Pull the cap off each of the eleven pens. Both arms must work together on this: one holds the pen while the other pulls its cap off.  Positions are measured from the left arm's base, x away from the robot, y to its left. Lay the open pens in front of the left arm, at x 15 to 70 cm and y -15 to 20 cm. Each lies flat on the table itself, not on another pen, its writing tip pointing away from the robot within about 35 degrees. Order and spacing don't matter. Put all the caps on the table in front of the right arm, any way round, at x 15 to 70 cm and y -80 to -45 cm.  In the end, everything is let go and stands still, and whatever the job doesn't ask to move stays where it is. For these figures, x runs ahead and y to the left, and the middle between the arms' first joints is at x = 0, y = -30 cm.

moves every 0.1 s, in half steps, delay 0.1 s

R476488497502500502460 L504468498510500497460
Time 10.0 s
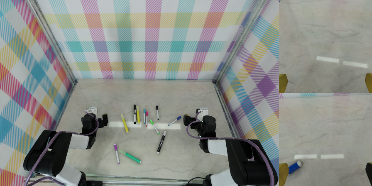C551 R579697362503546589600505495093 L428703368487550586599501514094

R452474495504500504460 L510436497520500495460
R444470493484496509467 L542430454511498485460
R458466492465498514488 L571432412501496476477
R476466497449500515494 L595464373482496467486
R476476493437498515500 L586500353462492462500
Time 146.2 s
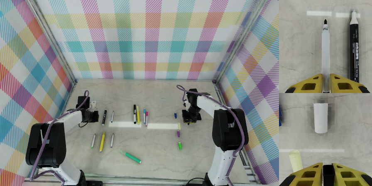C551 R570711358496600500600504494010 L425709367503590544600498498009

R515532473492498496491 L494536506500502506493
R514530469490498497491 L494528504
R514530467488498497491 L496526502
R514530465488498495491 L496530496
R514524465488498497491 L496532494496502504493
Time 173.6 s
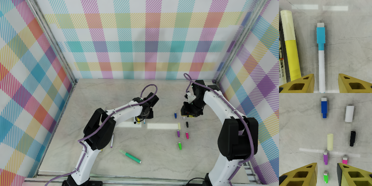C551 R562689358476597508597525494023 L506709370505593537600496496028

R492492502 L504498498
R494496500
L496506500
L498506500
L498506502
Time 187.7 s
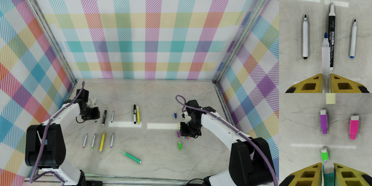C551 R559701330488599502599512493011 L428698364514594531599485501008

R542574456491494480490 L399554553506510534493
R521560485501496490490 L440572535503510524493
R514552499504498494490 L467578526503508516493
R510540499504498496490 L485572513502506508493
R510532495 L492566504500506506493
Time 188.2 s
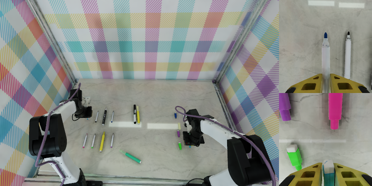C551 R564712323496600496600503495011 L414706372502594534600499499008

R510526491 L492550504
R511524487 L492540506
R511522485 L494536504
R511524483 L496540498
R511520483496500494490 L496542494494502502493
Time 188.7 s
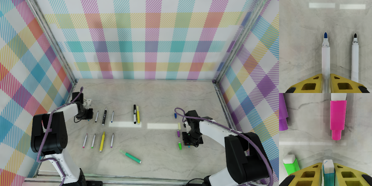C551 R564716325496600499600504495011 L414713373501593536600500497008

R511516483496502494490 L496544492492502502493
R511512483 L496538492492502502493
R509510483 L496532492494502500493
R509508481 L498528492494502500493
R509508481 L497526490494502500493
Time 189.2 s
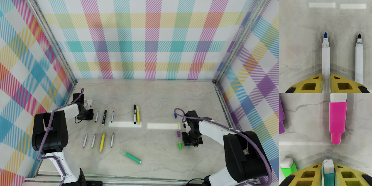C551 R564717325497600499600503495011 L413715373500593536600501497008

R509508481 L497526490494502500493
R509508481 L497526490492502500493
R509508481 L495526490492502502493
R509508483 L495526490492502502493
R505504488 L497526490492502500493
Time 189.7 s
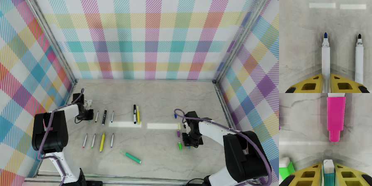C551 R565717324498600498600502495011 L413715373500593536600501497008

R506504492 L497524490492502500493
R506504492 L497524490492502500493
R506504492 L497524490492502500493
R505504490 L497526490492502500493
R505504490 L497524490492502500493
R506504492 L498522492494500500493
R506504492 L496516492
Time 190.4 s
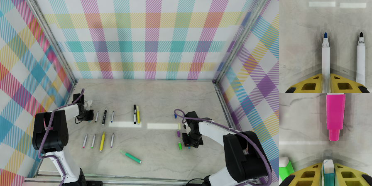C551 R565717324498600498600502495011 L413717373501594535600501497008

R506504492 L496514494
R506504492 L498516494
R506504492 L498516492
R506504492 L498516494
R506504492 L498514494
R506504492 L498516492
R506504492 L498514494
R506504492 L496516492
R506504492 L498514494
R504496496504500500528 L496506496498500502516
R504488500508500500528 L496498498500500502516
R503454514524500503522 L496476504506500502513
R500422530538500504500 L495456510512500503500
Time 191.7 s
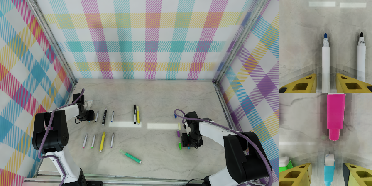C551 R565717324498600499600502495037 L413717373501594535600501497022

R466386540555488509500 L495424514522500505500
R436370537563474513500 L493396518530500504500
R385404514545460514500 L497388482520500493500
R350440496527452513500 L499396446503500480500
R333474485508452508500 L503424402482502467500
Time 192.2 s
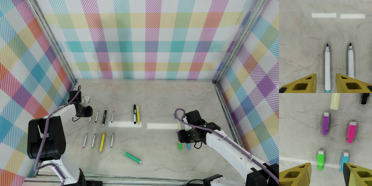C551 R557699329490595528599508509038 L413705375499589545600502497023

R327478493506456508500 L513446375468506458500
R326474505508460508500 L523458375466510456500
R322472507509462510500 L530456382468510458500
R322470507511460509500 L533452398482510471500
R320472504511460509500 L531450410497510482500
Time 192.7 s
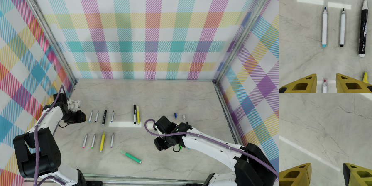C551 R524699321481596520589508545038 L410695357515593533599483501023

R320472502510458507500 L529460436503510488500
R320474500510456505500 L524478455499508490500
R322478495512454503500 L520498471493506490500
R331484489510450499500 L517504479493504490500
R357502484508452494500 L515502481493504490500
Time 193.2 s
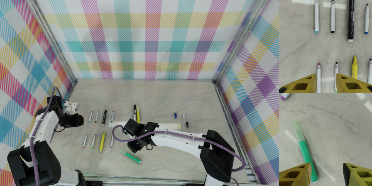C551 R484697319473595516570508571038 L412689348520592534598479498023

R379518484503454490500 L515502481493504490500
R435542485499468484500 L515502481494504492500
R477558487495478480500 L515502483494504492500
R501540490495488486500 L515502483496504492500
R500516494498492492500 L513502483496504492500
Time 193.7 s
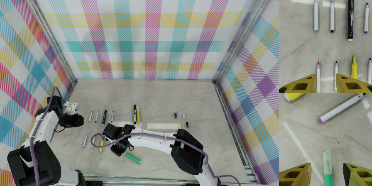C551 R467705317476597512554503584038 L412689348520592534598479498023

R494494498500494500500 L513502483496504492500
R490490499 L515502483496502492500
R490488499 L515502483494502492500
R490490499 L513502483494502492500
R492490498 L513502483496502492500
R490490499 L513502483496502492500
R490490499 L513502483496502492500
R490490499 L513500485496502492500
R490490499 L513500485496502492500
R492490498 L511500485496502492500
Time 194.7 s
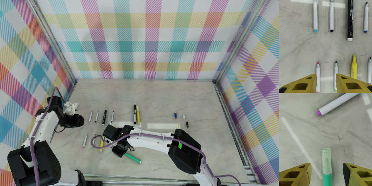C551 R468707316479597510552502585038 L412689348521592533598479498023

R492490498 L511500487496502494500
R492492498 L511500487496502494500
R494494498 L509500487496502494500
R494494498 L509500487496502494500
R494496496 L509500487496502494500
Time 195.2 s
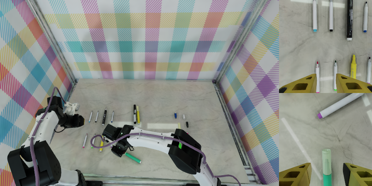C551 R467707317478597511552502586038 L413689348521592533598478498023

R494496496 L509500489498502494500
R494496496 L509500489498502494500
R494496498 L508500492
R494496496 L508500492
R496498496 L508500492
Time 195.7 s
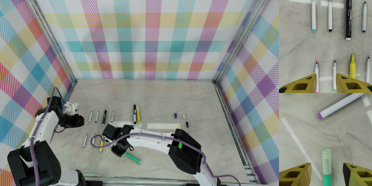C551 R467706317478597511552502586038 L413689348522592533597477497023

R498500496 L508500492
R498500496 L508500492
R498500496 L506500492
R498500496 L506500492
R498500496 L504498494
R498500496 L502498496
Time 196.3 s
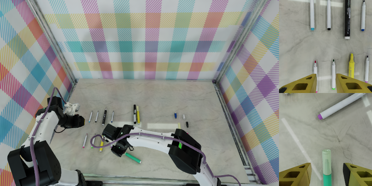C551 R467706317478597511551502586038 L413689347523592533597476497023

R496500496 L502498496
R496500496 L502498498
R496500496
R500504496
R502510496498498498500
R504514498 L500496498
R504520496
R504526496496498494500
R504526496496498496500
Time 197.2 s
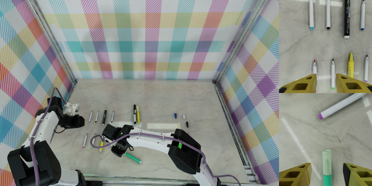C551 R467707317478597511551502586038 L414689347524592532597476497023

R504528498496498494500
R504522498
R504520498
R504520498498500496500
R504524498
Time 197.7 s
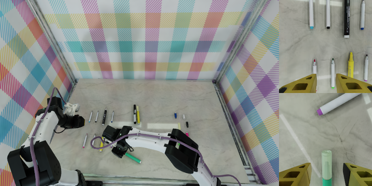C551 R467710316481598509550501586038 L414689346524592532597476497023

R506526498496500496500
R506526498496500496500
R506526498496500496500
R506524498
R506526498496500496500
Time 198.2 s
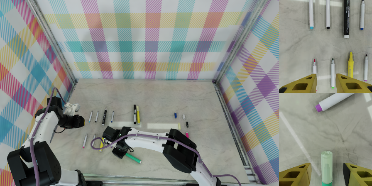C551 R468713316483598508550501587038 L414689346524592532597476497023

R506526498496500496500
R506526498
R506526498496500496500
R506526498496502496500
R506526498
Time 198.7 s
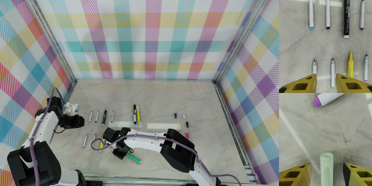C551 R469716316486599507550501587038 L414689346524592532597476497023

R506526498496502496500
R500500500500500500500
hold
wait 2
R498502500500500502463 L500500500500500500521
R498502500500500500463 L500500500500500500521
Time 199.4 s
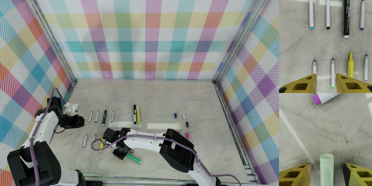C551 R469717315486599507550501587028 L414689346524592532597476497027

R500502500500500500483 L500500500500500500511
R500502500500500500488
R494480502502500506488
R488456505505500510488
R489416513505510524490
R485374521506518538490
R502358542499536550490 L534494496506500496500
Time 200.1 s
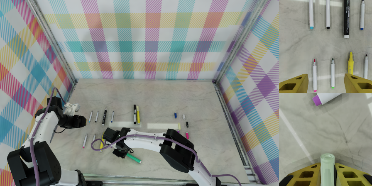C551 R469715316485599507550501586013 L414689346524592532597476497043

R519364557491550557490 L570488490512500491500
R542402578481562555490 L621482482517502481500
R552434583475566551490 L659474484524502471500
R552452577473562550490 L676472487524498461500
R548448574473560552490 L678468489522494455500
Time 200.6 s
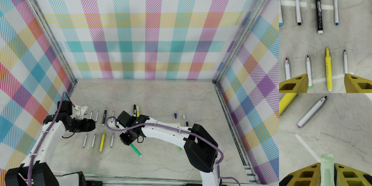C551 R475698327465593510569519569014 L429687341531588536595471491043

R544438576477558555490 L676466493513492449500
R542432578479560557490 L676462493507490448500
R544432580479558557490 L676462493499488446500
R546436580479558555490 L676462493493486448500
R542448572479552551490 L657480508486482461500
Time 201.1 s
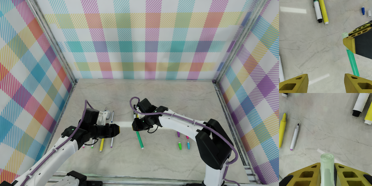C551 R490694344447584513583548529014 L469681331558573536581445482043

R539458562478548547490 L639502521481478473500
R518480537482536537490 L602530541479478489500
R503498518483526527490 L579528552486480497500
R490496507489516521490 L553504553498482494500
R490494503495508516490 L536490544506486494500
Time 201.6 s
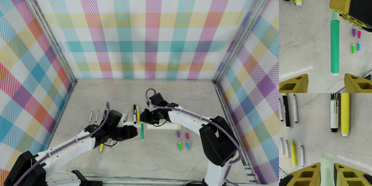C551 R498694354439577517578562499014 L489688329562575525577437497043

R492496502497504514490 L526482533510490493500
R496498500499504510490 L524482529512494493500
R496500500499502510490 L523484527512494495500
R498500500498502508490 L523484525512496495500
R498500500500502508490 L521486525510496495500
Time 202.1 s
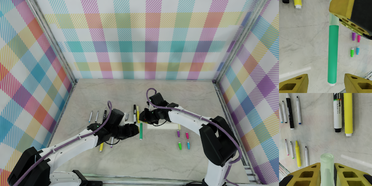C551 R497693354437576518576565496014 L490688331562574526577436500043

R498500500500502508490 L521486525510496495500
R498500500500502508490 L521486525510496495500
R498500500500502508490 L521486527512494495500
R498500500500502508490 L521486527512494495500
R498500500500502508490 L521486527512494495500
R500500500500502508490 L521486525510496495500
R500500500500502508490 L521486523510496495500
R498496500500500508490 L521486523510496495500
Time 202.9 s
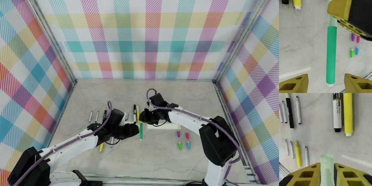C551 R497694354437575517576565495014 L490688331562574526577436500043

R496492502502500508490 L521488525510496497500
R496492502502500508490 L519488525510496497500
R496492502502500506490 L519488525510496497500
R496494502500500506490 L519488523510496497500
R498494502500500506490 L519488523510496497500
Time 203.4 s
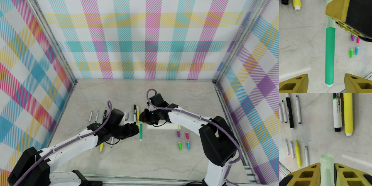C551 R497694354436575517575565495014 L491688331562574526577436500043

R498494502500500506490 L519490523510496497500
R496494502500500506490 L519490523510496497500
R498494502 L519488523510496495500
R498494502 L519490523510496495500
R498494502 L519490523510496497500
R498498502500500504490 L527508523508496498500
R498502500500500502490 L535524520506498500500
L550536527506498500500
L556542535510496497500
L552532539512494495500
L548520540514492493500
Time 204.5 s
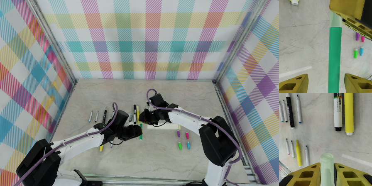C551 R497694354436575517575566495014 L495694332561576523578437500043

L538506534514492493500
L530500528512494493500
L523498525512494495500
L521498521510494495500
L519500519508494498500
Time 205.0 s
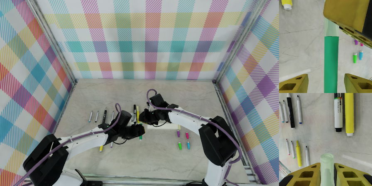C551 R496694354435574517575566496014 L498696334562574526577436499043

L519502517508494498500
L519502517508496498500
L519504517508496498500
L517504517508496498500
L517504517508496498500
L517504515506496498500
L517504515506496498500
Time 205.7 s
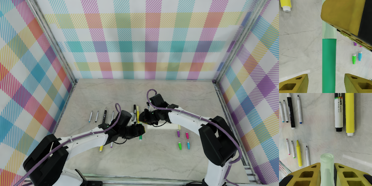C551 R496694354435574517575566496014 L498695335562573527576435499043

L517504515506496498500
L517504515506496500500
L517504517508496500500
L515504517508494500500
L517504515506496498500
L517504515506496498500
L517504515506496498500
L517504515506496498500
L517504515506496500500
L515504517506496500500
L517504517508494500500
L517504515506496498500
L517504515506496498500
R500502500 L515504513506496498500
R498502500 L511504513506496500500
L513506515506496500500
L515508517506496500500
L515508517506496500500
L515508517506496500500
L515506517508496500500
L515506517508496498500
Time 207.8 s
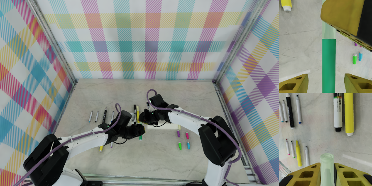C551 R496694354435574517575566495014 L498696335562574527577436499043

L515502515506496498500
L513498513506496498500
L513500511506496498500
L513500511506496498500
L513500511506496498500
L513500509506498498500
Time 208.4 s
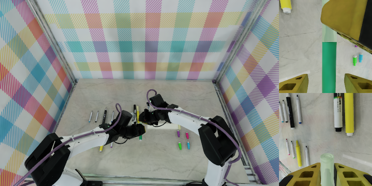C551 R496694354435574517575566495014 L499696335562573528576436499043

L513502509
L510502507
L506502508
L506502506
L506502506
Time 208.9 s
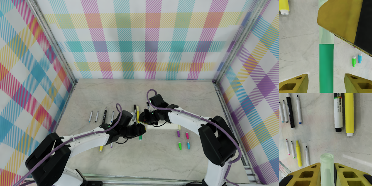C551 R496694354435574517575566495014 L499696336563573528576435499043

L506502506
L506502506
L506502506
L506502506
L506502506
L504502504
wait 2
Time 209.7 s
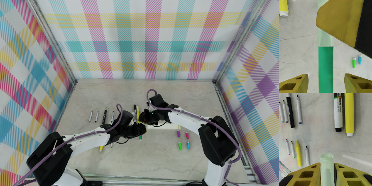C551 R496694354435574517575566495014 L500696337562572530576435498043

hold
hold
L500500500500500500460
L500500500500500500460
L500500500500500500479
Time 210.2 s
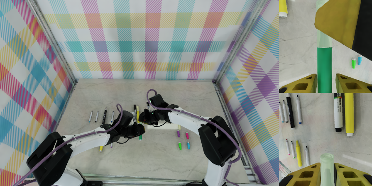C551 R496694354435574517575566495014 L500696337562572530576435498018

L500500500500500500487
L500500498500500500487
L500500500500500500487
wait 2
R503494514506502502490 L501506488494504500490
R505488528510506501490 L501512474490506503490
R508480544518510503490 L500520458484510505490
R511472561524514503490 L499528444478514505490
R514460581532518504490 L498536424470518508490
R519448599540522506490 L497546406464524508490
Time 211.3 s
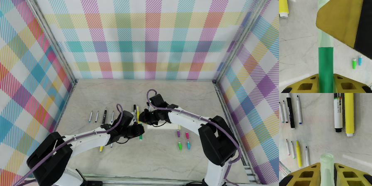C551 R496694354435574517575566495014 L500696337562572530576435499014

R524436619546526506490 L494552388456528510490
R531424637554530507490 L491560370450532511490
R570438604540520496490 L432552397459522522490
R603464559519508481490 L375534447478510529490
R640484531504502468490 L335514477492504534490
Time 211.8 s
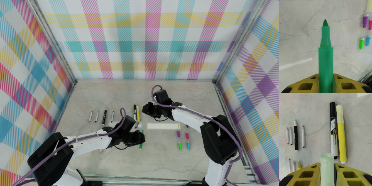C551 R504690369439570537575566497014 L499703324561579512579439499014

R659490512496496460490 L319494492502502534490
R662490497492492456490 L319492488506506536490
R660490488490488454490 L317504482504510540490
R659492482487486453490 L314512476502510544490
R661498477485486453490 L316512472500512544490
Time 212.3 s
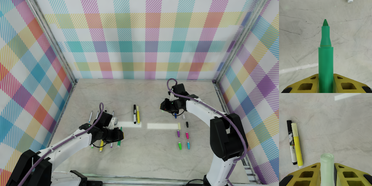C551 R534694374457583535587549491014 L467700330545587521589454502014

R663506475481486453490 L322508469500512542490
R665516473477486451490 L326504469500514542490
R665528471473486451490 L332500471500514540490
R663536469471486451490 L337494477502516538490
R640554467471486453490 L341490484506516536490
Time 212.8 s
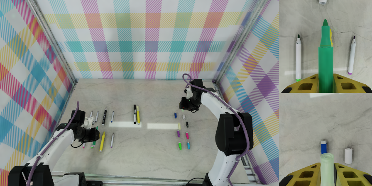C551 R562695375477593529596527491014 L435701332524594526597474504014

R617564470474486455490 L343486494508518536490
R571572474478486469490 L368512495506518534490
R539576480485490479490 L390536498504518532490
R521564483489492489490 L436558497503516522490
R515552485493496490490 L468574494503512514490
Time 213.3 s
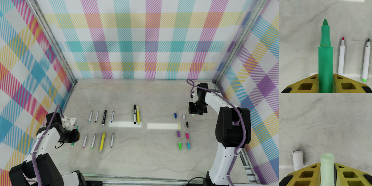C551 R581709372495598517600506494014 L403704333502595531600497502014

R512538491496496494490 L489566491500510506490
R512528491498496494490 L494550494500506504490
R509524489496496494490 L492530498
R509524487494498494490 L494524496
R509524485494498494490 L497524490
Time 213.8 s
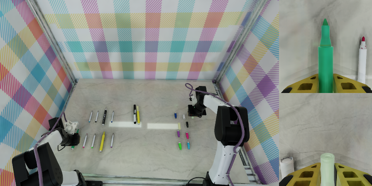C551 R582714373496598518600505495014 L401714333499595532600502497014

R509526483494498496490 L499524486
R507522482492498496490 L501524482
R507516484492498496490 L503524482
R507514486492498496490 L503520480
R507510486494498496490 L503516480
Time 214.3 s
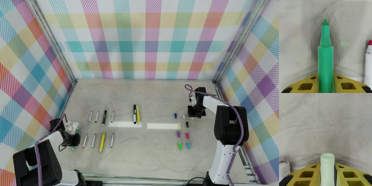C551 R582717372497598518600504495014 L400717334498594534600503497014

R507510486494498496490 L503512480
R507510486494498496490 L503510480496500496490
R507510484492498496490 L505512478494500496490
R507510482492498496490 L505512478494500496490
R507510482492498496490 L505510478494500496490
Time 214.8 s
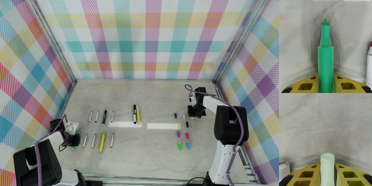C551 R582717373497598518600504495014 L400717334498594534600503497014

R507510482492498496490 L505510478494500496490
R507510482492498496490 L505510478494500496490
R507510482492498496490 L505510478494500496490
R507510482492500496490 L505512476494500496490
R505508484492500498490 L505510476494500494490
R503506486494500498490 L505510478492500494490
R503508486494500498490 L505510478494500496490
